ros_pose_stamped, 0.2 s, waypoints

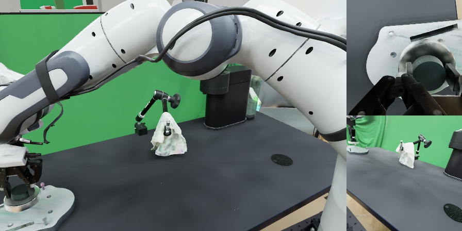R 481 595 112, 1 1 -100, 23 97 1, 47. Camera -146 422 561, 84 -37 -41, -41 -91 0
pose: {position: {x: 0.4813, y: 0.5949, z: 0.1115}, orientation: {x: 0.116, y: 0.993, z: 0.003, w: 0.003}}
gripper: {position: 0.0470}

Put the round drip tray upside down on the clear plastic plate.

pose: {position: {x: 0.4980, y: 0.6000, z: 0.1225}, orientation: {x: 0.124, y: 0.992, z: -0.001, w: 0.000}}
gripper: {position: 0.0066}
